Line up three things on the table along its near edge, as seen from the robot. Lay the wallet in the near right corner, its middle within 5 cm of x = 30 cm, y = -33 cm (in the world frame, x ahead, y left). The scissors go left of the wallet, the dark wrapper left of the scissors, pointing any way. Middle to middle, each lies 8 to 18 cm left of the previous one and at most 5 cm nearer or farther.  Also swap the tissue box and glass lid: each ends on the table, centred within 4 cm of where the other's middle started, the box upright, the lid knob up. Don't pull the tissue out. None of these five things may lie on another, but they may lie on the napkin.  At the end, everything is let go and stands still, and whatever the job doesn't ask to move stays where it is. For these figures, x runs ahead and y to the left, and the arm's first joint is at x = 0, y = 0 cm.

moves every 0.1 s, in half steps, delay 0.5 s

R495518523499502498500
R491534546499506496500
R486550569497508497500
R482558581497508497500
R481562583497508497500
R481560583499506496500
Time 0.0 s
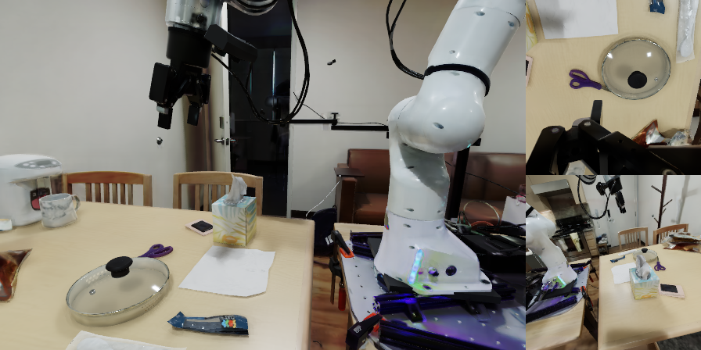C513 R456509379477597510471503404088e588422380

R480560581499506496500
R479558579499506498500
R478558580499506498500
R478556582499506498500
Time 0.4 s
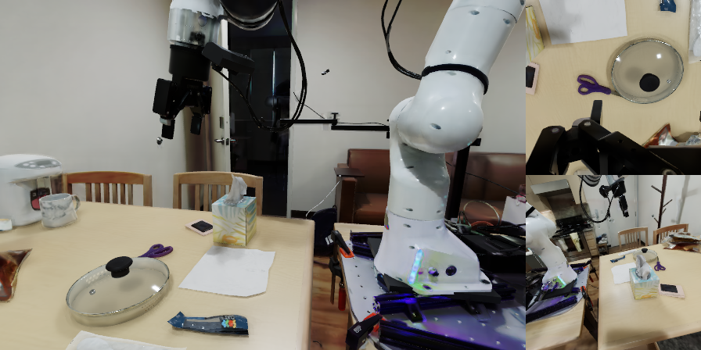C513 R455516389481598509465502406088e583422382

R478556582499506496500
R476554583499506496500
R472552582499504496500
R470552583499504498500
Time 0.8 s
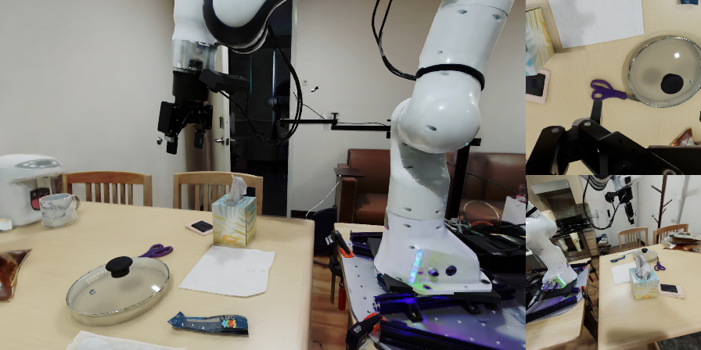C513 R453525400484598508461501408088e576422384

R468554584499504498500
R469556585499506496500
R469556585499506496500
R469556585499506496500
